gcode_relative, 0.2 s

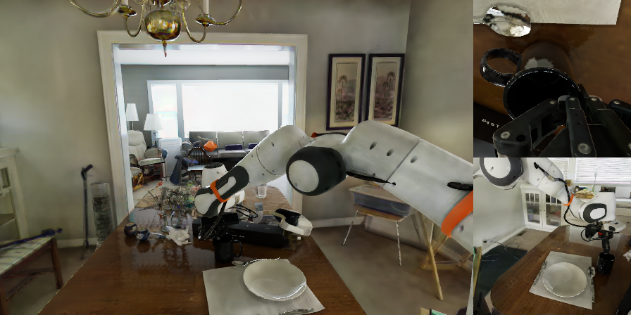R 789 -155 82, 13 -13 -98, 63 78 -2, 7. Camera 138 536 611, 60 -78 -18, -79 -61 -1

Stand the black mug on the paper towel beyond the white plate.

G91 G1 X-2.1 Y1.5 Z18.7 A0.0 B0.0 C0.2 S0.3
